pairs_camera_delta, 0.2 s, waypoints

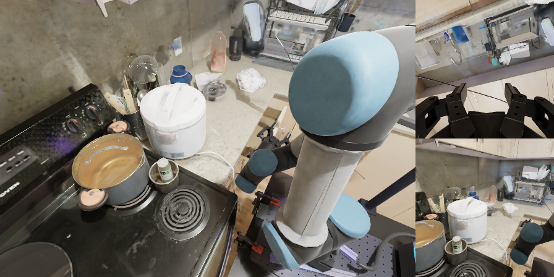R 303 -34 808, 60 -68 42, -78 -61 12, 55. Camera 885, 0 -66 -75

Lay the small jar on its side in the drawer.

position x=-35 y=-14 z=-47 rotation rx=+13.9 ry=-9.0 rz=+9.9
